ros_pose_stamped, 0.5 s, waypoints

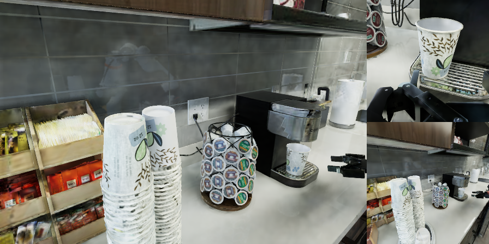R 487 -333 115, 93 29 -23, 31 -95 3, 85. Camera 179 529 528, 80 -52 -31, -55 -84 -1
pose: {position: {x: 0.4868, y: -0.3326, z: 0.1152}, orientation: {x: -0.773, y: -0.130, z: -0.615, w: 0.086}}
gripper: {position: 0.0849}

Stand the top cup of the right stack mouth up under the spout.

pose: {position: {x: 0.4771, y: -0.3262, z: 0.1275}, orientation: {x: -0.773, y: -0.131, z: -0.615, w: 0.086}}
gripper: {position: 0.0852}
